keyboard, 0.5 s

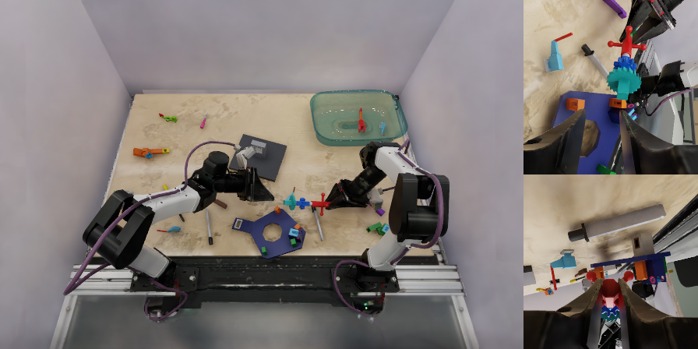R 220 868 370, -46 84 -28, 12 -25 -96, 18. L 21 824 382, 93 34 16, 38 -81 -45, 36. Camera 954, 0 87 48, 100 0 0

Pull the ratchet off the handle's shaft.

R> w1 x18 L> d14 f2 s7 e3 l2 x1
